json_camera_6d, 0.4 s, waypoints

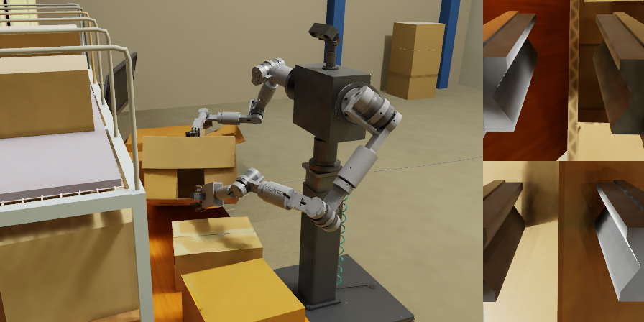R -246 -69 2350, -10 59 -80, -3 80 59, 33. L -194 158 1918, -53 17 83, -4 -98 18, 26. Camera 992, 0 -94 -34
{"right": {"position": [-0.246, -0.069, 2.350], "rotation": [-0.994, -0.082, 0.066, -0.027, 0.803, 0.595], "gripper": 0.033}, "left": {"position": [-0.194, 0.158, 1.918], "rotation": [-0.844, -0.064, -0.532, -0.038, -0.983, 0.178], "gripper": 0.026}}

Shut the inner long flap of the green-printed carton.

{"right": {"position": [-0.245, -0.065, 2.351], "rotation": [-0.995, -0.082, 0.064, -0.027, 0.799, 0.600], "gripper": 0.028}, "left": {"position": [-0.196, 0.159, 1.918], "rotation": [-0.844, -0.065, -0.533, -0.037, -0.983, 0.180], "gripper": 0.005}}
